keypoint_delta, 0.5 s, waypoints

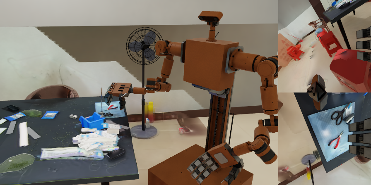R -161 757 1780, 21 96 21, 35 12 -93, 91, tips -131 -37 143, -195 -142 127, -173 -173 124, -148 -199 111. L 392 868 1045, -51 26 -82, -84 3 54, 121, tips -131 38 143, -216 178 107, -191 209 105, -161 232 94. Base. Camera 857, 0 34 94, 100 0 0

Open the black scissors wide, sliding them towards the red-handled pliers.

R449530520512506461485495535t497488491i543532505m543534506r540534507 Li501500501r500500500 B500500500
